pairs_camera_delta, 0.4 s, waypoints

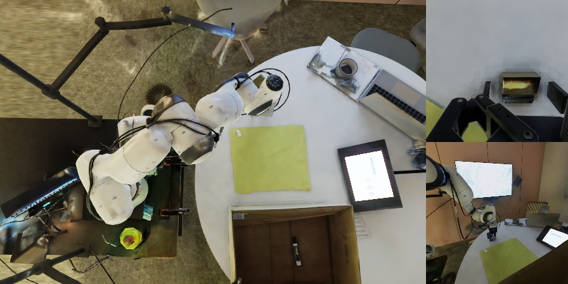R 227 -160 1409, 0 18 98, 79 -60 11, 74. Camera 1370, 0 -18 -98

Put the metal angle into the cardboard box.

position x=-1 y=+0 z=+0 rotation rx=+0.1 ry=-0.1 rz=+0.1 grip=-39
